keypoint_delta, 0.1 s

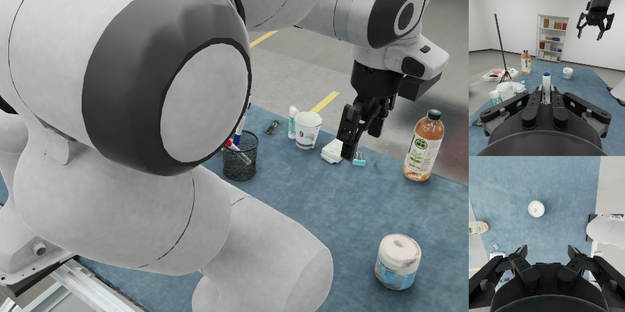R 214 465 634, -2 100 -2, -65 -3 -76, 85. L 18 584 953, 86 26 -44, -43 -11 -90, 14. Camera 766, 0 61 79, 100 0 0

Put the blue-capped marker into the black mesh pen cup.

L493548500505501511493498486
